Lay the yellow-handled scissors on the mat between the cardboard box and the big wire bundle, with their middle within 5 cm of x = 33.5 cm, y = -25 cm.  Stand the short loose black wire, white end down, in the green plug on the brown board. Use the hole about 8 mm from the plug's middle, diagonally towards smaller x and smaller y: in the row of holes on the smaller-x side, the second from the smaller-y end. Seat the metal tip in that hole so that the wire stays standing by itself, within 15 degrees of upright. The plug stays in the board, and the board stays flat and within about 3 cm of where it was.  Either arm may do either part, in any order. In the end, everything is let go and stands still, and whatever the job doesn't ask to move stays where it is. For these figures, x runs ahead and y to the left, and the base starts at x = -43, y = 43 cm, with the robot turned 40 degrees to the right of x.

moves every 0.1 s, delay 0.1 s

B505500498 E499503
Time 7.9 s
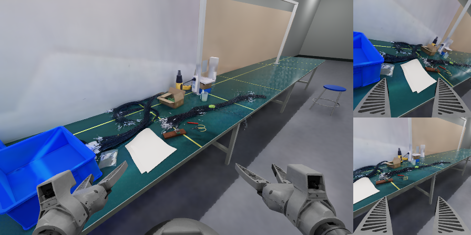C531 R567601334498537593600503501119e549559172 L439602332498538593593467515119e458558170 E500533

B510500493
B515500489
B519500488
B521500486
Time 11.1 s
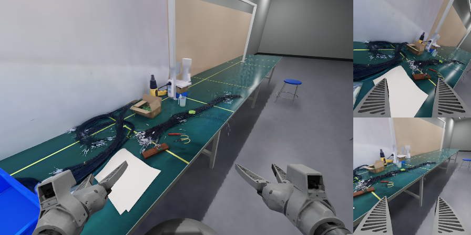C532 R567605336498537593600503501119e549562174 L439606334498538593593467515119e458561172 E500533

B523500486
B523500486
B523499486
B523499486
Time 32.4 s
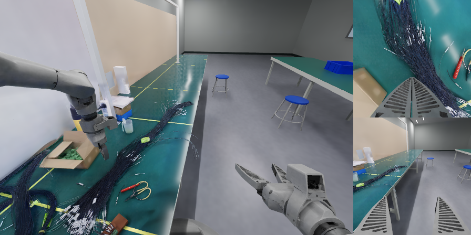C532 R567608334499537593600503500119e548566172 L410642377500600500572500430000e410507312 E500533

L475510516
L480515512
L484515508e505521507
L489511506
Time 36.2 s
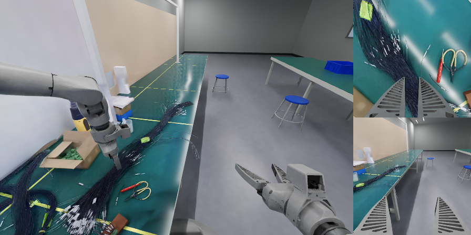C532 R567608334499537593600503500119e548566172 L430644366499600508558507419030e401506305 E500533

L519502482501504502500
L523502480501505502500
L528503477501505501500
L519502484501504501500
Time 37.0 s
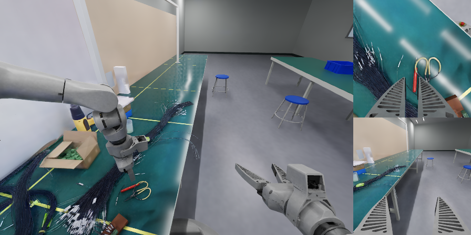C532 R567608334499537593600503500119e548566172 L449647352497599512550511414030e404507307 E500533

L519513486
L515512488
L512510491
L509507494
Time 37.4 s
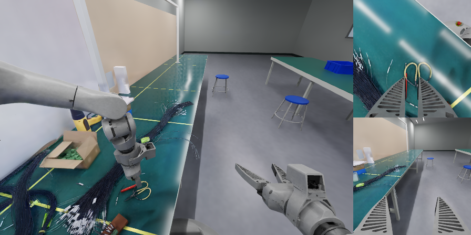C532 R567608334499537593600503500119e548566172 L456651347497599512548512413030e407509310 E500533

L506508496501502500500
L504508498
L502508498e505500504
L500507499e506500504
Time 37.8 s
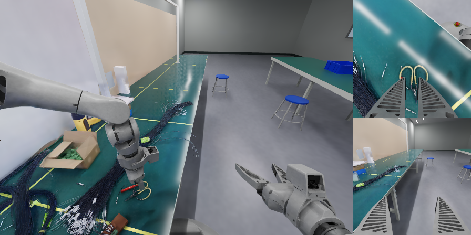C532 R567608334499537593600503500119e548566172 L459654345498599512547512413030e409511312 E500533

L500504502
L500505502
L499507501
L498506500
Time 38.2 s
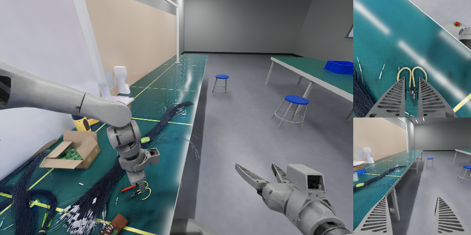C532 R567608334499537593600503500119e548566172 L460656345498599513547512413030e410512313 E500533

L498503500
L497502501
L497501501
L497501501
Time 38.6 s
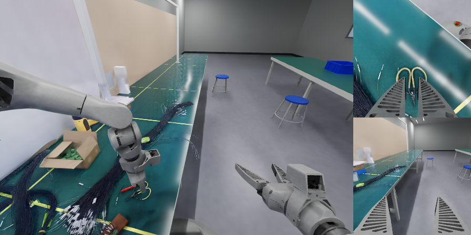C532 R567608334499537593600503500119e548566172 L460657345498599513547512412030e411512313 E500533

L497501501
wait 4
L500502500
L499505500
L499506500
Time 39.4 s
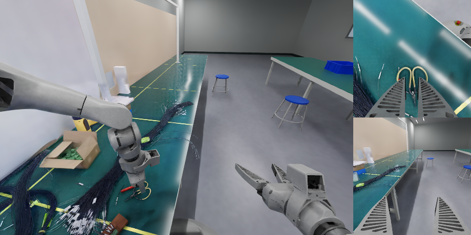C532 R567608334499537593600503500119e548566172 L459658345497599513547513413030e411513313 E500533

L500506500
L501506499
L501506498499499500500
L501506499
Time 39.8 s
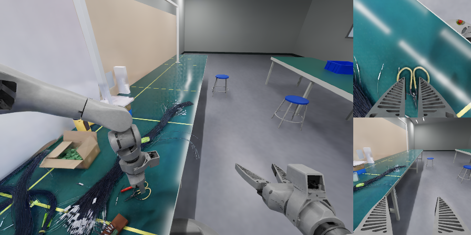C532 R567608334499537593600503500119e548566172 L459660346497599513547513413030e411514314 E500533

L501505499
L501504499
L501503499
L501503498
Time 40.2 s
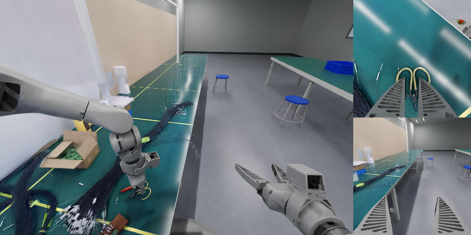C532 R567608334499537593600503500119e548566172 L459661346497599513548513413030e412515314 E500533

L501503498
L501503499
L500500500
hold
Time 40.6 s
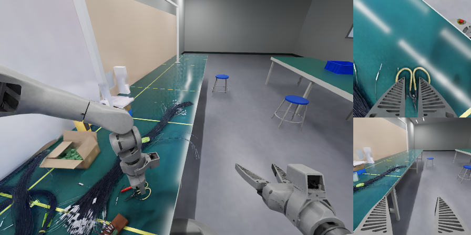C532 R567608334499537593600503500119e548566172 L459662346497599513548513413030e412515314 E500533

L500499500
L500499499
hold
hold
L500500499
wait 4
L500500500500500500495
L500500500500500500495
L500500500500500500494
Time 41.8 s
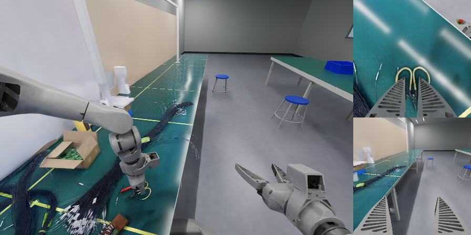C532 R567608334499537593600503500119e548566172 L459662346497599513548513413027e411515314 E500533

L500500500500500500494
L500500501500500500494
L500500501500500500494
L500501501500500500494
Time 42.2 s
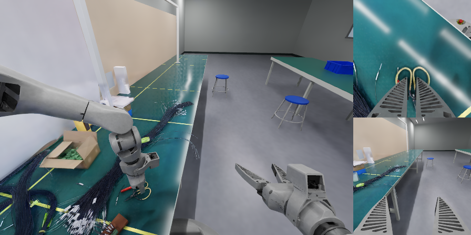C532 R567608334499537593600503500119e548566172 L459662346497599513548512413017e411515314 E500533

L500501500500500500494
L500500500500500500495
L500500500500500500495
L500501500500500500495
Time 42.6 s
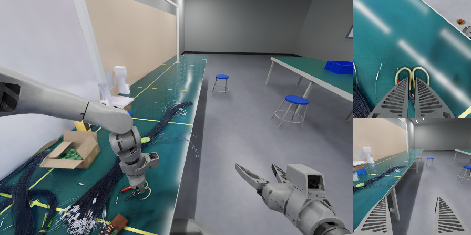C532 R567608334499537593600503500119e548566172 L459662346497599513548513413014e411515314 E500533

L500501500500500500507
hold
hold
hold
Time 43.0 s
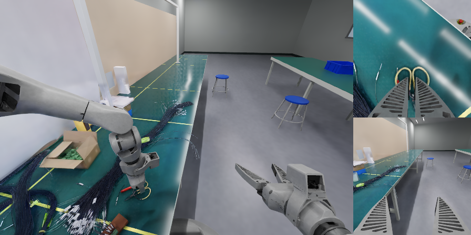C532 R567608334499537593600503500119e548566172 L459662346497599513548513413014e411515314 E500533

L500500500500500500514
L500500500500500500507
hold
hold
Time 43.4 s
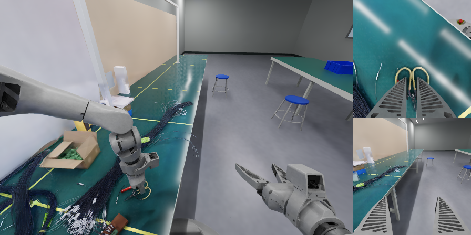C532 R567608334499537593600503500119e548566172 L459662346497599513548513413022e411515314 E500533

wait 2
L500501500
hold
L500502501
L500502501
L500502500
hold
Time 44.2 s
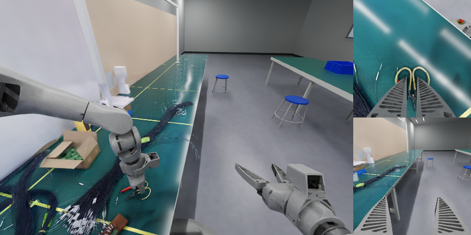C532 R567608334499537593600503500119e548566172 L458662346497599513547513413021e411515314 E500533

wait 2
L500501500500500500495
L500501500500500500495
L500501501500500500494
L500500501500500500494
L500500501500500500495
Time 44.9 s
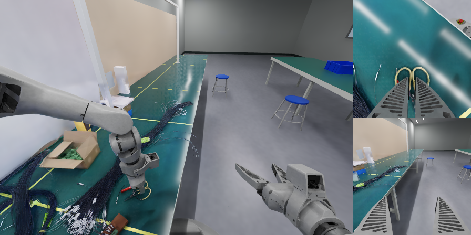C532 R567608334499537593600503500119e548566172 L459662346497599513547512413015e411515314 E500533

L500500501500500500495
L500500501500500500507
hold
hold
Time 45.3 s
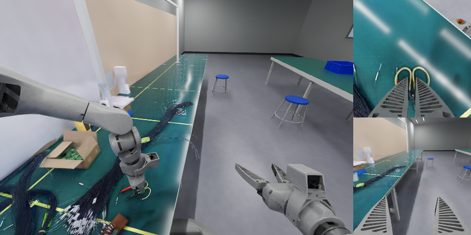C532 R567608334499537593600503500119e548566172 L459662346497599513547513413014e411515314 E500533

hold
L500494500
L500488500
L500484499
L500483500
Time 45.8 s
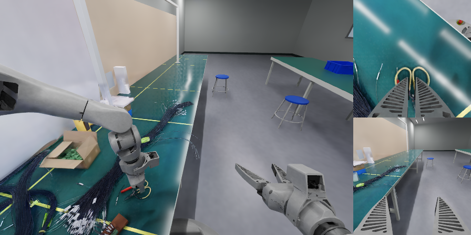C532 R567608334499537593600503500119e548566172 L459660346498599513548512413014e411514314 E500533

L500489501
L500495501
L500498499
L500498499
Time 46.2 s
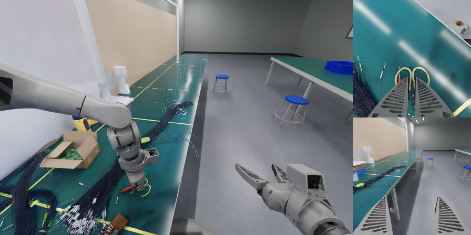C532 R567608334499537593600503500119e548566172 L459657346497599513548513413014e410512313 E500533

L500498499
hold
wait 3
L492489505
L484477511500499500500
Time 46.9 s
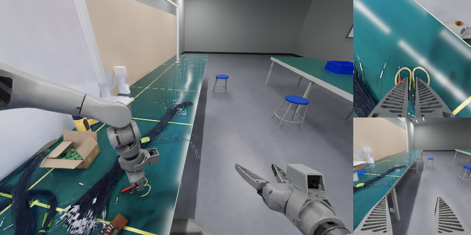C532 R567608334499537593600503500119e548566172 L458656346497599513547512413014e410511312 E500533

L474472518500497500500
L469472521499496500500
L467478523499495499500
L467484522499494499500
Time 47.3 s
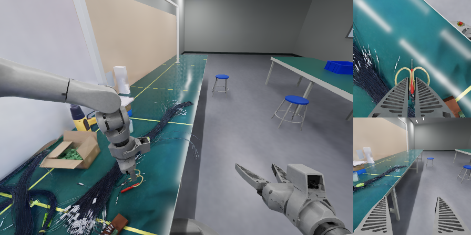C532 R567608334499537593600503500119e548566172 L449646352498599511550511414014e405505308 E500533

L472490517498495500500
L471494517498495500500
L468498519498494500500
L468499520498494500500e503496501
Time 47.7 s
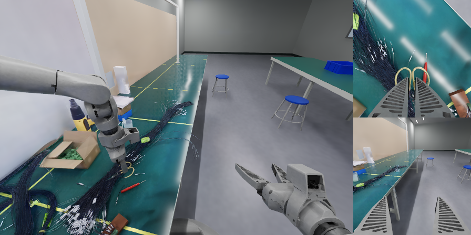C532 R567608334499537593600503500119e548566172 L438642359498600508556508418014e403503305 E500533

L469500521498494499500
L470499524499494499500
L469500523499494499500
L470501521498495499500
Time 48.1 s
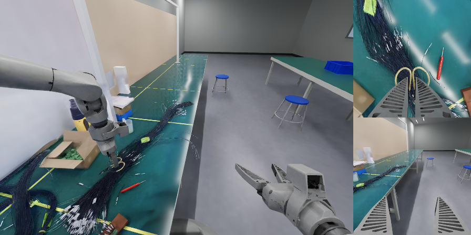C532 R567608334499537593600503500119e548566172 L425641367498600505563505423014e404503306 E500533

L469502521498495499500
L469502521498495499500
L468504520498495500500
L468506520498495500500
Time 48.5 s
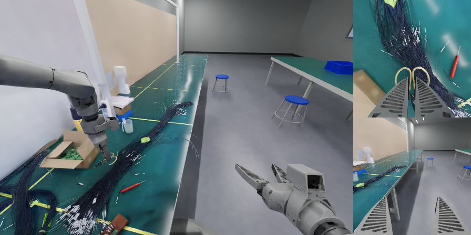C532 R567608334499537593600503500119e548566172 L412641375499600502569502428014e407505309 E500533

L472507518498496500500
L476512515e509521511
L480516511e507523510
L484519506499499499500
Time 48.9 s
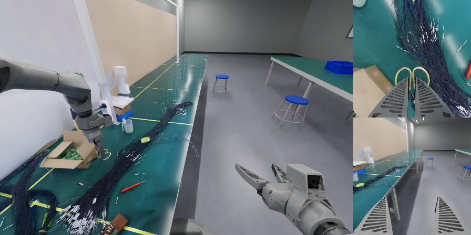C532 R567608334499537593600503500119e548566172 L402643383499600501573501431014e412510314 E500533

L489513504
L494513502
L497514501
L498513500
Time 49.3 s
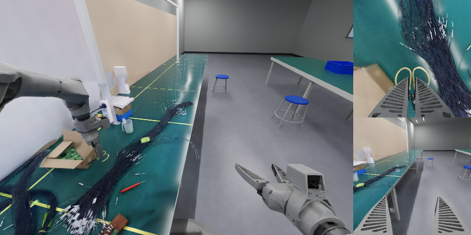C532 R567608334499537593600503500119e548566172 L398648384500600500574500432014e414516316 E500533

L499511500
L500509501
L500508501
L500507501
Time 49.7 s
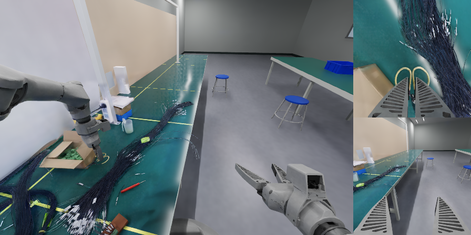C532 R567608334499537593600503500119e548566172 L397652384500600500574500432014e416519317 E500533

L500507501
L500507501
L500506500
L501503500
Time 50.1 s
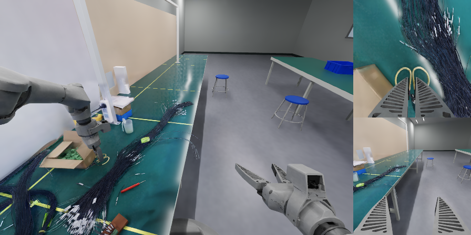C532 R567608334499537593600503500119e548566172 L397654385500600500574500432014e416521318 E500533

hold
hold
hold
hold
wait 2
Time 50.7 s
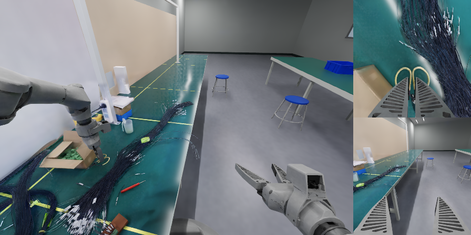C532 R567608334499537593600503500119e548566172 L397654385500600500573500432014e417521318 E500533

hold
L500507500
L500512500
L499513499
L500509500
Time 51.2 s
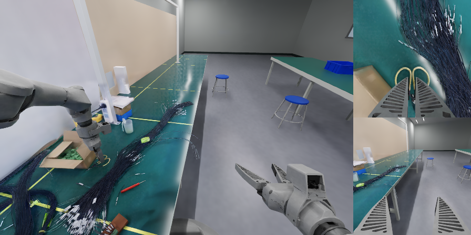C532 R567608334499537593600503500119e548566172 L397657385500600500573500432014e417523318 E500533

L500508500
L501507500
L500507500
L500506501
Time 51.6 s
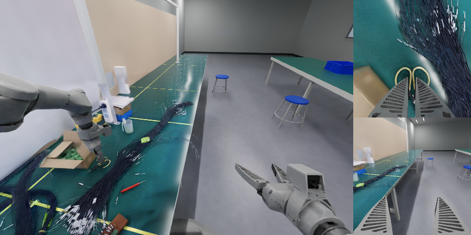C532 R567608334499537593600503500119e548566172 L397659385500600500573500432014e418526319 E500533

L501506501
L501507500
L501505500
L501502500
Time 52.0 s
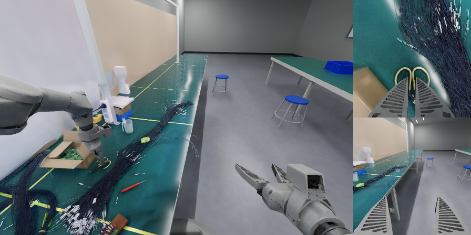C532 R567608334499537593600503500119e548566172 L397662385499600500573500432014e419528319 E500533

hold
hold
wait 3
L501501500500500500515
L500501500500500500515
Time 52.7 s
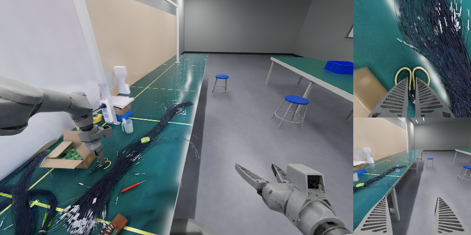C532 R567608334499537593600503500119e548566172 L397662385500600500573500432017e419528319 E500533

L500500500500500500510
hold
hold
hold
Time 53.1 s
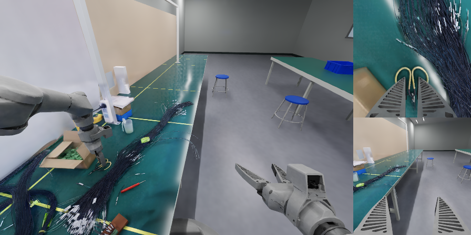C532 R567608334499537593600503500119e548566172 L397662385500600500573500432028e419527319 E500533

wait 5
L500481500
L500462500
L499456500500502501500
L500459498500505501500
L503472494500511500500
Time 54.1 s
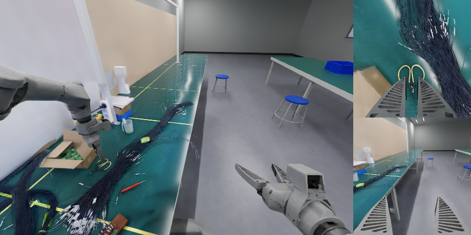C532 R567608334499537593600503500119e548566172 L399649384500600500571500430028e415518316 E500533

L505483491500515500500
L508491489500519500500
L509493489500520500500e481488485
L510493488500520499500e481491485
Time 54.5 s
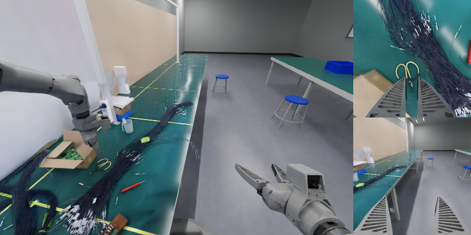C532 R567608334499537593600503500119e548566172 L400643381498600500554501416028e409509312 E500533

L511495486500519499500
L509495487500519499500
L510494488500520499500
L510495487500520500500
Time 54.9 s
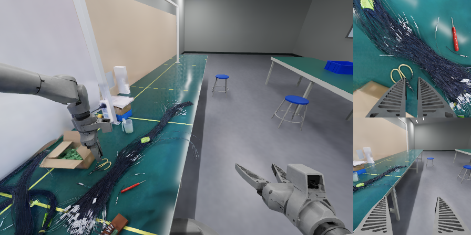C532 R567608334499537593600503500119e548566172 L404641376499600500529501404028e403506306 E500533

L511496487499520500500
L511497486499520499500
L511499485500520499500
L511500484500520500500
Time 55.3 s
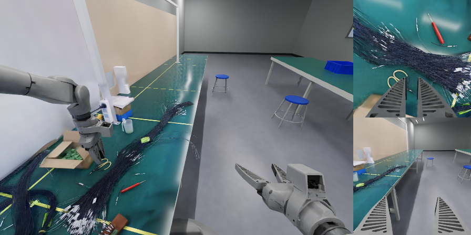C532 R567608334499537593600503500119e548566172 L408640370499600500501500400028e400503303 E500533

L512500485500520500500
L512500486500520500500
L511500486500520500500
L512501485500520500500e492501492
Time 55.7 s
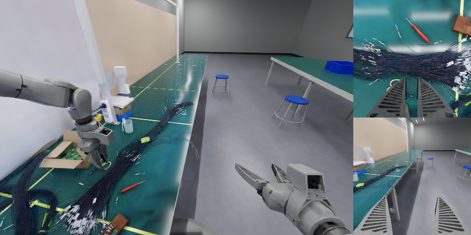C532 R567608334499537593600503500119e548566172 L413640364499600500473500404028e398501299 E500533

L512501485499520500500e492502492
L512501483499520499500
L511502483499520500500
L511501484499520500500
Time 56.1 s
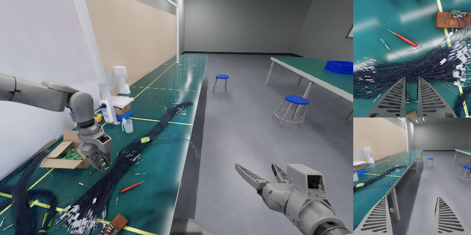C532 R567608334499537593600503500119e548566172 L417640359499600500447500415028e395501296 E500533

L511501485500520500500
L511501485500520500500
L511501484500520500500
L511501484499520500500
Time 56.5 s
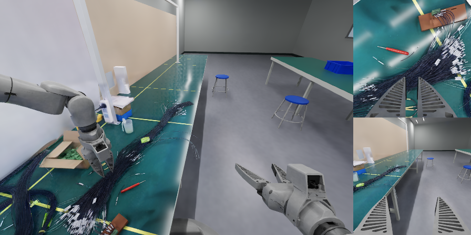C532 R567608334499537593600503500119e548566172 L422640353499600501426500433028e394500295 E500533

L511501484499520500500
L511506483500520500500e496505498
L512511482500520500500e496507499
L513517480499518500500
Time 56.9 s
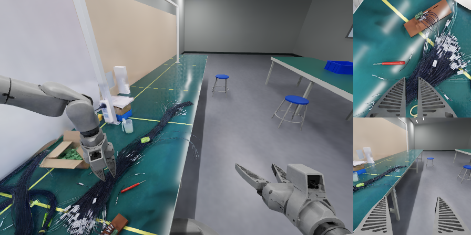C532 R567608334499537593600503500119e548566172 L426642347499600501410500456028e394500294 E500533

L511518482499516500500
L509516484499513500500
L504511489498507501500
L503510490498506501500
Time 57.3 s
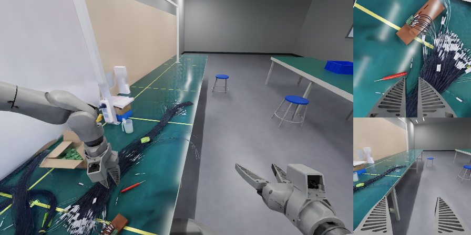C532 R567608334499537593600503500119e548566172 L430647342500600501403500475028e394502295 E500533

L503510492499507500500e499506502
L503509492500507500500e498507501
L503508491499505500500
L502507492499504500500
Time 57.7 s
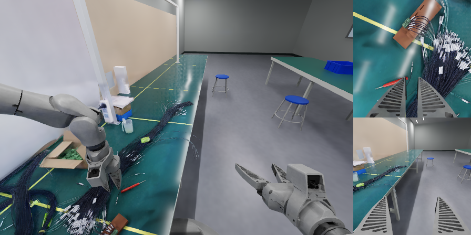C532 R567608334499537593600503500119e548566172 L432650340500600501402500482028e394503296 E500533

L501507494499504501500
L501507494499504501500
L501506494500504501500
L501505494500504500500
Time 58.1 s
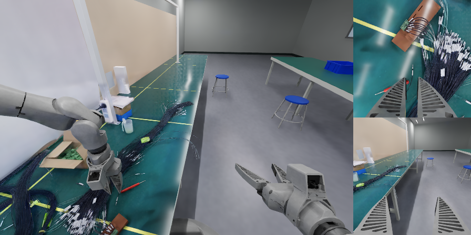C532 R567608334499537593600503500119e548566172 L433652338500600501401500487028e395504297 E500533

L500504496
L498504497
L498503497
L497502498
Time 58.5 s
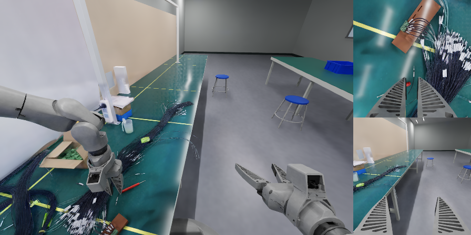C532 R567608334499537593600503500119e548566172 L434652338500600501401501490028e395504297 E500533

L497502498
L497502498
L498502498
L498501499
hold
